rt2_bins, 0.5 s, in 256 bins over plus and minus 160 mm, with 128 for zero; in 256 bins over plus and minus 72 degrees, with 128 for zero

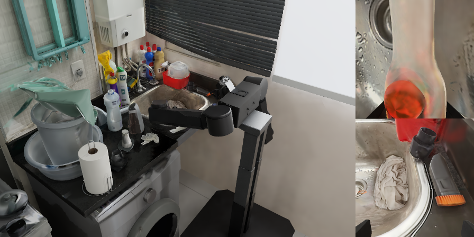R 313 -317 88, 92 -20 -34, -19 -98 5, 70. L 571 -66 -111, 42 -26 -87, -84 26 -48, 42. Camera -546 1276 1097, 49 -67 -56, -81 -59 0

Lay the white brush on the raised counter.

0 128 128 128 128 128 128 75 119 137 146 130 130 126 255
